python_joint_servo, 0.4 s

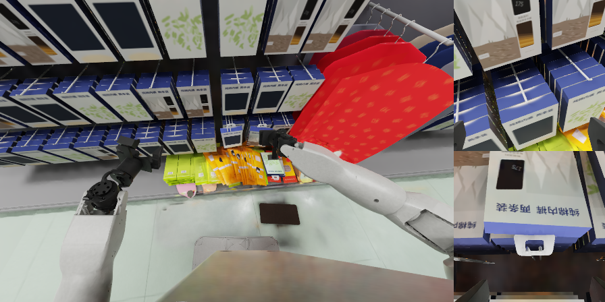R joints -33 -48 56 113 94 25 58, 606 -143 544, 77 5 -64, -6 100 1, 70. L joints -28 24 21 -135 19 33 14, 463 344 656, 95 -17 -25, -21 -96 -17, 89. Torso joints -514. Base. Camera 158 57 1099, 53 0 -85, 0 -100 0
right.servo_j([-0.579, -0.834, 0.986, 1.977, 1.649, 0.433, 1.010])
right.gripper.move(0.070)
left.servo_j([-0.493, 0.424, 0.360, -2.351, 0.327, 0.568, 0.236])
left.gripper.move(0.089)
torso.move(-0.514)
base.move(0.000, 0.000, 0.000)

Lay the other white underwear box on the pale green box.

right.servo_j([-0.597, -0.812, 0.992, 1.924, 1.658, 0.446, 0.977])
